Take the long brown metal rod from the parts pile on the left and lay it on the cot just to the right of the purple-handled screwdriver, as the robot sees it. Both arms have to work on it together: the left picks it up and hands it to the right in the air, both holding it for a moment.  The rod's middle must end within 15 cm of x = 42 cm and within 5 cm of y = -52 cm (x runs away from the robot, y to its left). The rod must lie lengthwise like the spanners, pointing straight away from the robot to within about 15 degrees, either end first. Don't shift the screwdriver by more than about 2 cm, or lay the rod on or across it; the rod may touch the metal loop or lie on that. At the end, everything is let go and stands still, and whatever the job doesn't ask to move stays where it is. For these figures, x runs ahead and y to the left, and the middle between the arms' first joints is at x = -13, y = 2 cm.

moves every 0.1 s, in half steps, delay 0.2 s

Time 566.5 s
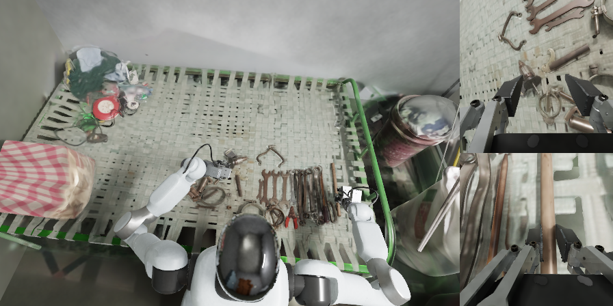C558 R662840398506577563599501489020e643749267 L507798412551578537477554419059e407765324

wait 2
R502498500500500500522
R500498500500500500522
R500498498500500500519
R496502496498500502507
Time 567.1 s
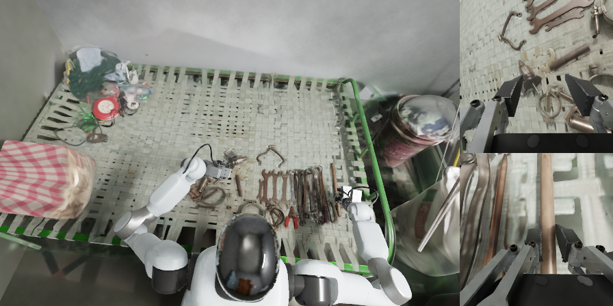C558 R663840399506577563599501489028e643748268 L507798412551578537477554419059e407765324

R498494494498500500505e512476501
R499486492e516468499
R499464486
R493452481
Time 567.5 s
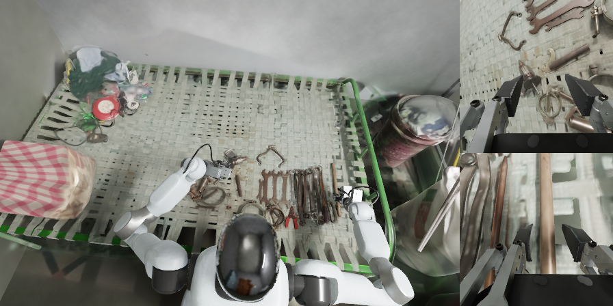C558 R664838398507577563599501489043e645744267 L507798412551578537477554419059e407765324

R492434471
R491426465
R491432463500498500505
R489442465500498500505e521386490
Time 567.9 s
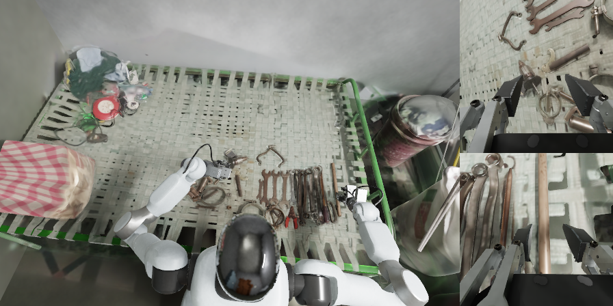C558 R663827394507577563599501488044e649734264 L507798412551578537477554419059e407765324

R490466473
R493480481
R493496486
R497500492
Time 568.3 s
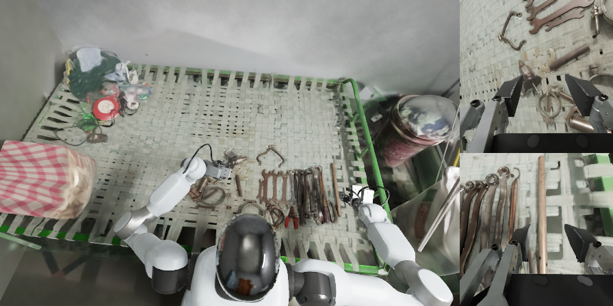C558 R662816389506577564599501489048e653716261 L507798412551578537477554419059e407765324

R498504496
R498502498
R498504498
R498504498
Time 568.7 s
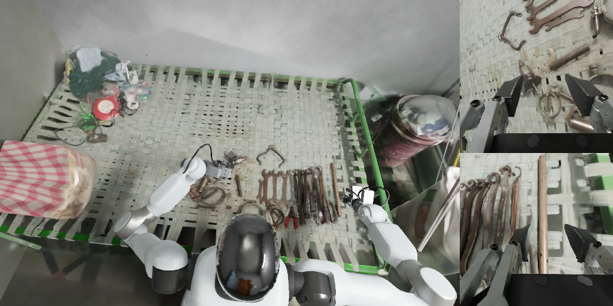C558 R662816388506577563599501489048e653712262 L507798412551578537477554419059e407765324

hold
hold
hold
hold
hold
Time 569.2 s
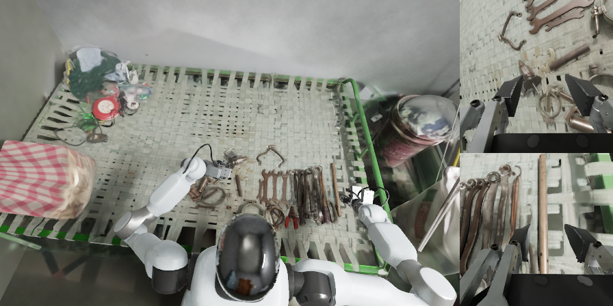C558 R662816387506577563599501489048e653712262 L507798412551578537477554419059e407765324

hold
hold
hold
hold
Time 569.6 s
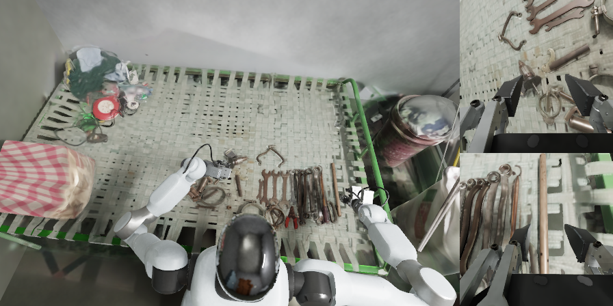C558 R662816387506577563599501489048e653712262 L507798412551578537477554419059e407765324

hold
hold
hold
hold
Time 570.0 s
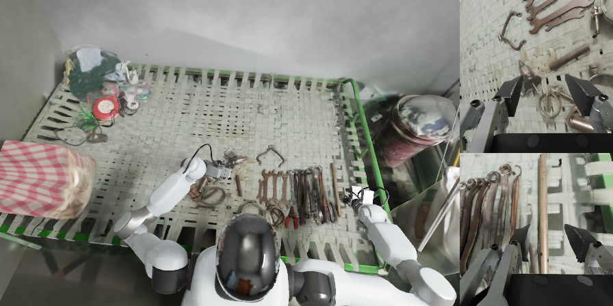C558 R662816387506577563599501489048e653712262 L507798412551578537477554419059e407765324

done
